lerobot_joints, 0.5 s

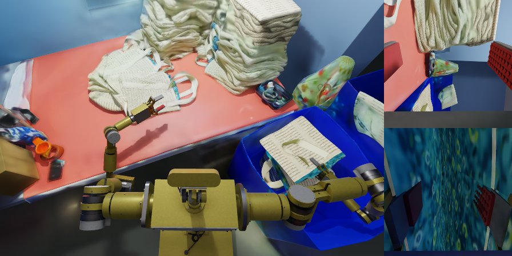R joints -33 11 -68 -59 77 -93 112, 294 -694 2, 89 40 -22, -20 -7 -98, 42. L joints -106 -85 99 -120 -55 58 -61, 602 190 206, 62 -78 -5, 5 -3 100, 82. Camera -113 -5 1192, 47 2 -88, 1 -100 -2
{"right_j1.pos": -32.7, "right_j2.pos": 11.1, "right_j3.pos": -68.3, "right_j4.pos": -59.1, "right_j5.pos": 76.9, "right_j6.pos": -93.4, "right_j7.pos": 112.5, "right_grip.pos": 51, "left_j1.pos": -105.6, "left_j2.pos": -84.8, "left_j3.pos": 98.8, "left_j4.pos": -120.2, "left_j5.pos": -55.5, "left_j6.pos": 58.2, "left_j7.pos": -60.9, "left_grip.pos": 99}

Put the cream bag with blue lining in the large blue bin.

{"right_j1.pos": -43.2, "right_j2.pos": 19.7, "right_j3.pos": -70.1, "right_j4.pos": -47.5, "right_j5.pos": 88.4, "right_j6.pos": -87.2, "right_j7.pos": 120.2, "right_grip.pos": 0, "left_j1.pos": -105.6, "left_j2.pos": -84.8, "left_j3.pos": 98.8, "left_j4.pos": -120.2, "left_j5.pos": -55.5, "left_j6.pos": 58.2, "left_j7.pos": -60.9, "left_grip.pos": 100}
